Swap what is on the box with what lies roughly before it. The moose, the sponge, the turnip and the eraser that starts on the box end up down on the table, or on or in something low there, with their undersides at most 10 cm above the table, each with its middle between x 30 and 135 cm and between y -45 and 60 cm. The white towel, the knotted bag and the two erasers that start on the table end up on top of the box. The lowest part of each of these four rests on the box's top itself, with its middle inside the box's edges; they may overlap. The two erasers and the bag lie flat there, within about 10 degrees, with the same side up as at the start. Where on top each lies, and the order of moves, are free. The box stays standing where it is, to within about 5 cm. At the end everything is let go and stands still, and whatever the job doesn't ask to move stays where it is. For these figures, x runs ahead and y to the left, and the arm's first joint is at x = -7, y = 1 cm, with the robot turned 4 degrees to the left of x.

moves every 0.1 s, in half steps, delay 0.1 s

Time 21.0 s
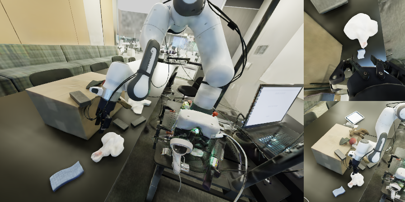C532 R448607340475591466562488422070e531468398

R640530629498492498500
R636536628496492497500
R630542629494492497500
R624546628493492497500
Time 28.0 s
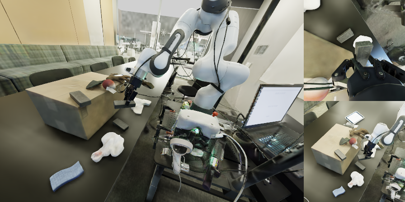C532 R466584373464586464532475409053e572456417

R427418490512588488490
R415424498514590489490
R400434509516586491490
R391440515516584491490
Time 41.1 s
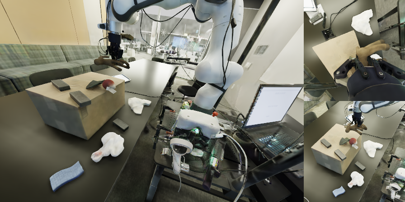C532 R440542422498600500579502439038e558450400

R517496320501482496490
R510506323500484498490
R505520326500486500490
R503528327500486500490
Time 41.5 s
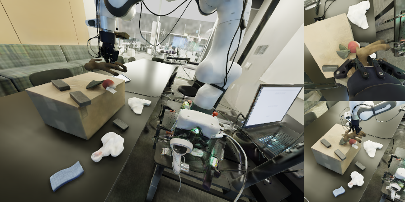C532 R440543398499600501584501446038e558447391

R500538331498488500490
R498546334498486500490
R493556340500486500490
R488566343500486500490
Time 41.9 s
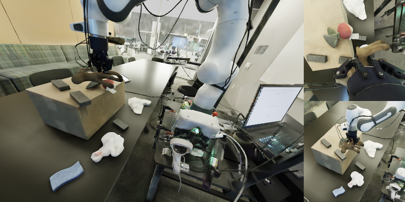C532 R440551368499600501589501453038e554447386

R485578346498486500490
R483586348496486499490
R482596354496486499490
R479600355496486499490
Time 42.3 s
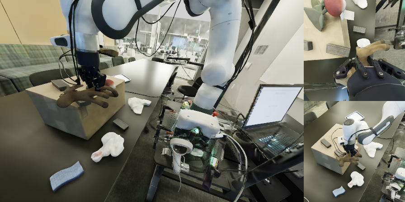C532 R440564344499600502592502460038e544452385

R476604361496488499490
R472606362496488499490
R471612368496490497490
R470618372496490497490
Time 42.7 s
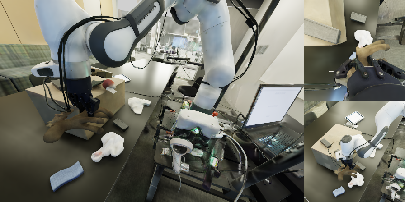C532 R440579326499600502594502466038e533460382

R471626378496492497490
R470632382498494500490
R470640390
R471644397
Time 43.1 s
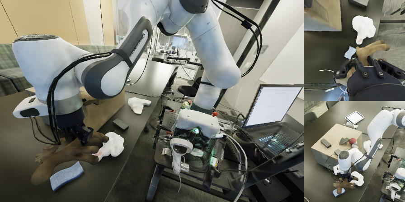C532 R440601305499600501596501471038e519475373

R472650405
R470656413
R471648429
R470640443
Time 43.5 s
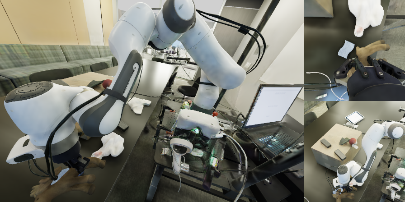C532 R440624292500600501596500472038e511491363

R470612464
R470590478
R470564488
R473546495
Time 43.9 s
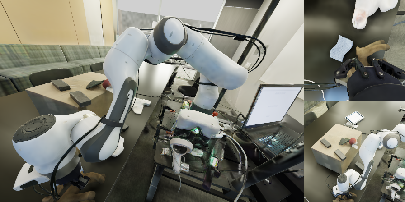C532 R440641288500600501596500472038e508504356

R474530495
R478522496
R480518498
R482520499
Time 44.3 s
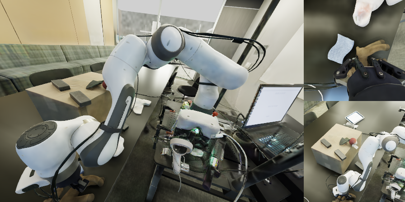C532 R439643287500600500596500471038e507508355

R484520499
R485518501
R485518501
R487518502
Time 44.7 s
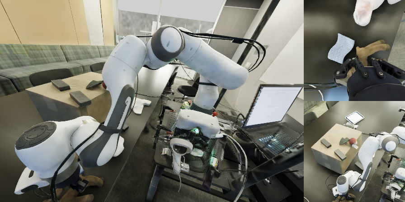C532 R438644287500600500596500471038e507508355

R487518502
R487518502
R487518502
R487518502
R487516502500500500518
R487516502500500500518
R487510502500500500518
R487504502500500500511
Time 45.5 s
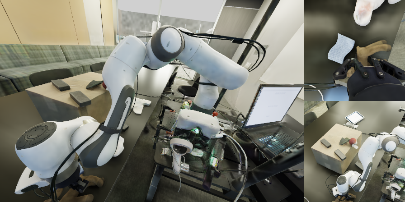C532 R438644287500600500596500471050e507509355

R488470498
R490440498
R505394507500510500500
R521354518498524498500
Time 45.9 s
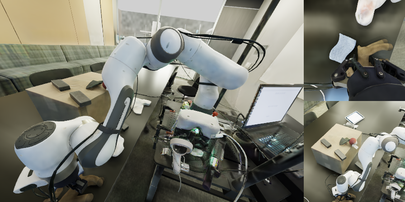C532 R435642287498600499595502470056e508506356

R550332546495544493512
R575324576494556491512
R592344612492566490509
R604364634492574490500
